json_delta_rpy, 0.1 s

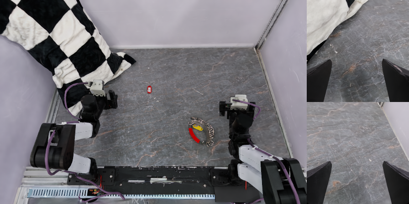R 305 -333 118, 98 -19 -9, -17 -96 24, 86. L 369 264 85, 94 -14 -29, -13 -99 8, 80. Camera -164 9 963, 49 3 -87, 1 -100 -3

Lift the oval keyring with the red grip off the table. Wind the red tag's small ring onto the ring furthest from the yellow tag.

{"right": {"position": {"x": -2.3, "y": 2.3, "z": 3.6}, "rotation": {"roll": -0.8, "pitch": 1.1, "yaw": 1.1}, "grip": 0.92}, "left": {"position": {"x": 4.4, "y": -9.9, "z": 3.1}, "rotation": {"roll": -0.4, "pitch": 1.8, "yaw": -0.5}, "grip": 0.85}}
